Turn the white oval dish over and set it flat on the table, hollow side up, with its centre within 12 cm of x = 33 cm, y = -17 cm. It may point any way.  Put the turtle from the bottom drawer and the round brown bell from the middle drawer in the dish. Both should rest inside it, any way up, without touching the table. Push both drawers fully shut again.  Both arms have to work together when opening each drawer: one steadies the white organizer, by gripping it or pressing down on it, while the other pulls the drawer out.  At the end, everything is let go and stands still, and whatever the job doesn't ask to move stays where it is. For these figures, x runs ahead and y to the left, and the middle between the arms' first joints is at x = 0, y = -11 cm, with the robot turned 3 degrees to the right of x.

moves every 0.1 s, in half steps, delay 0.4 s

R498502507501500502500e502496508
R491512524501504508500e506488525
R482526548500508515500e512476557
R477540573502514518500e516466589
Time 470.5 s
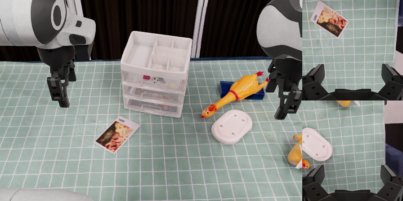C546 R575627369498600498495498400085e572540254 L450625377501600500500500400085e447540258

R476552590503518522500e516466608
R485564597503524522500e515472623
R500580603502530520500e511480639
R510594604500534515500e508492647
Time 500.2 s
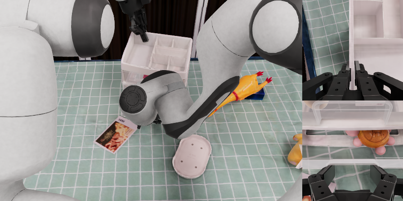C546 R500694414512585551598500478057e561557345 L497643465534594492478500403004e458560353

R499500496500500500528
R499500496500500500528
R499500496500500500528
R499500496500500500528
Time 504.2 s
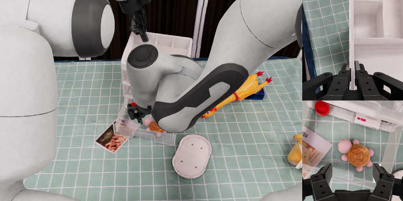C546 R503679401507597522599490509062e569544330 L497643465534594492478500403004e458560353

R505510509495494497500
R506510506495494497500
R506510506495494497500
R504506505495494497500
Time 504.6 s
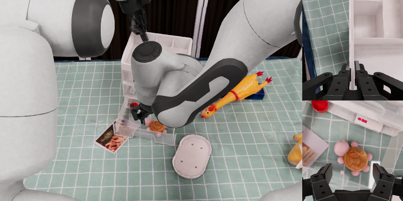C546 R505682403507598518598490516062e571547335 L497643465534594492478500403004e458560353

hold
hold
hold
hold
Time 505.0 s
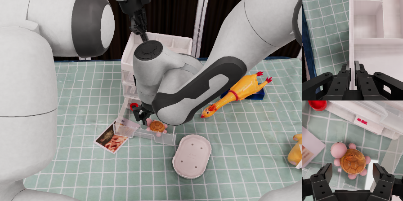C546 R506684404508598516597489520062e572549337 L497643465534594492478500403004e458560353

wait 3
R501512502
R501526504
R502536506
R501538508
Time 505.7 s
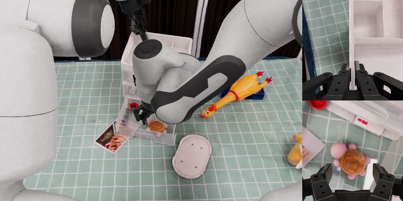C546 R506684404508598515597489521062e572550338 L497643465534594492478500403004e458560353

R501528508
R499524504
R499514503503500501460
R499506503503502501460
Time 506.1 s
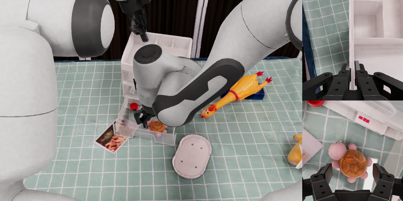C546 R507689404509599515597488521062e572552341 L497643465534594492478500403004e458560353

R501502502500502500460
R503502501500500500460
R497506497499498503460
R497506497499500503460
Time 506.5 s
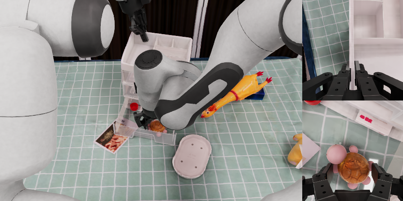C546 R506692405508598516597489520050e571554343 L497643465534594492478500403004e458560353

R497506497498500501460
R497506497
R497506497
R497506497
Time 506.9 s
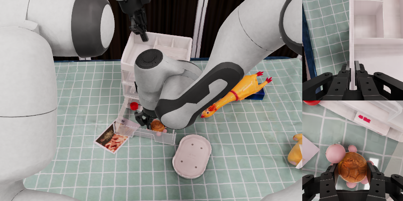C546 R507692405508598516597489520042e571553343 L497643465533594493477500403004e458560353

R497506497
R496490495
R496476495
R497440490
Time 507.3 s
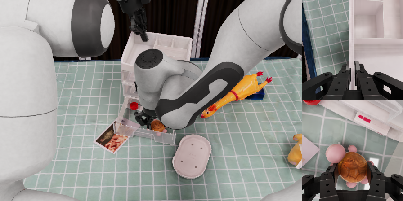C546 R507692405508598516597488520042e571553342 L497643465533594493478500403004e458560353

R505412490
R523396486
R537396486
R531442492
R511482494
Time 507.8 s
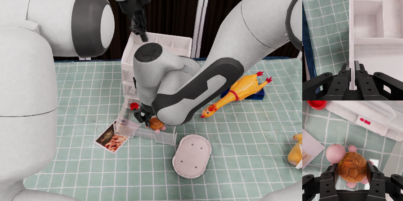C546 R506681404508599515597489520042e571548335 L497643465534594492478500402004e458560353

R494510494
R503504503
R504496505
hold
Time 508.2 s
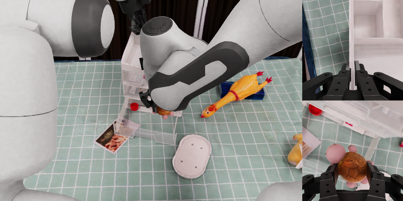C546 R511668402508599515597489520042e570539321 L497643465534594492478500403004e458560353

hold
hold
hold
hold
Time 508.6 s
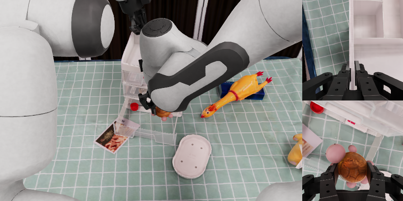C546 R511668403508599515597489520042e570540322 L498643465534594492478500403004e458560353

R517502475
R535504451
R544504440
R538504443503508501490
R535506447501514502490
R534510449500514500490
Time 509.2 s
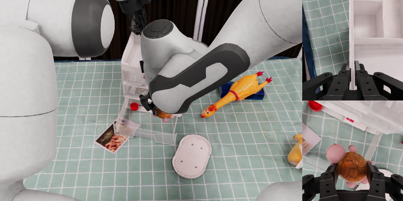C546 R514669398508599515597489520042e568538316 L498643465534594492478500403004e458560353

R530512455500522500490
R526516458499530503490
R529518461499532503490
R524518465501532502490
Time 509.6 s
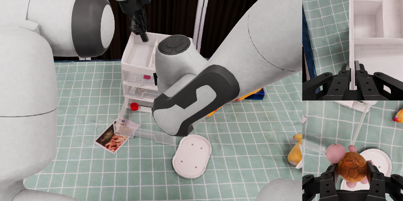C546 R523671387510598515599488512042e559535301 L498643465534594492478500403004e458560353

R510510480502518499490
R507508483500516500490
R510510484500520500490
R515512481500520500490
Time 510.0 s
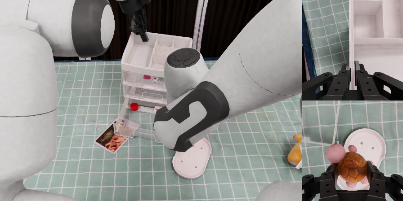C546 R529674378513598512599489488042e555535293 L498643465534594492478500403004e458560353

R506506487500510500490
R503504491500508500490
R503504491500510500490
R506506487500512500490
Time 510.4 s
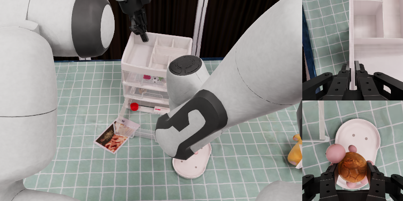C546 R531676375515598511596488475042e554535291 L497643465534594492478500403004e458560353

R507506489501512502490
R505506490501510502490
R505506490500510500490
R502502493
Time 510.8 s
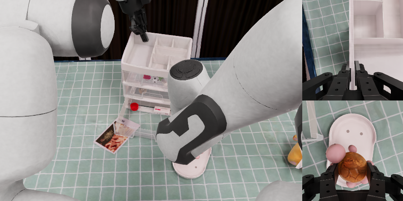C546 R532677373516598510594488468042e553535290 L497643465534594492478500403004e458560353

hold
hold
hold
hold
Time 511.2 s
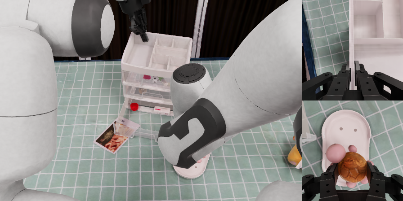C546 R534679371516598509592488462042e552535289 L497643465534594492478500403004e458560353

R498514501
R498530501
R499540503
R499540504
R499536504
